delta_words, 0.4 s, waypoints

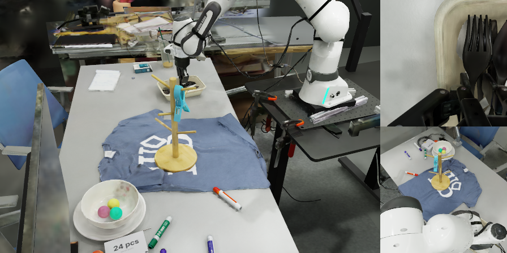R -42 862 1573, -1 100 4, 33 4 -94, 22. Camera 892, 0 58 81, 100 0 0

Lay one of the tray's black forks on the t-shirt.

R up 1 near 1 tipaway 0 close 22
